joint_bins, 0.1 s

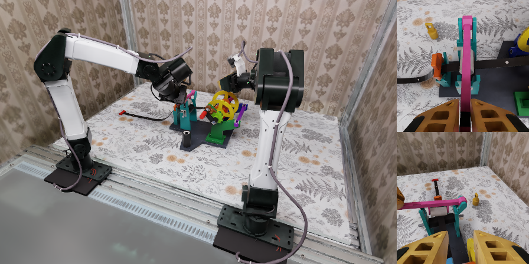R joints 13 102 75 -5 -58 -29, 418 -64 235, 25 93 -28, 97 -25 1, 22. L joints -52 89 68 -35 -38 -41, 320 74 181, 75 6 -66, 5 -100 -3, 10. Camera -405 -304 598, 76 31 -58, 38 -92 0

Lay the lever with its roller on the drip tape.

128 128 128 128 128 128 63 128 128 128 128 128 128 18
